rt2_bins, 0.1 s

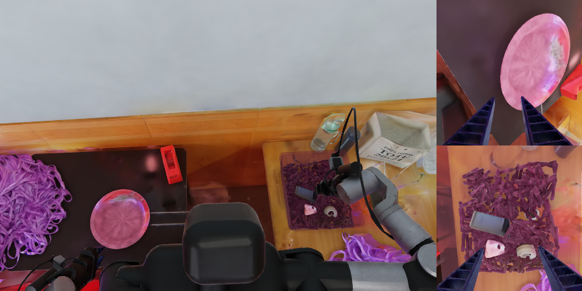R 311 -434 181, 31 0 -95, 0 -100 0, 76. L 136 411 97, 54 -14 -83, 80 -22 56, 38. Camera -15 -10 1331, 42 -2 -91, -5 -100 0

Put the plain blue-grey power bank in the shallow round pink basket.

0 128 129 128 128 130 135 98 130 127 123 128 128 128 160
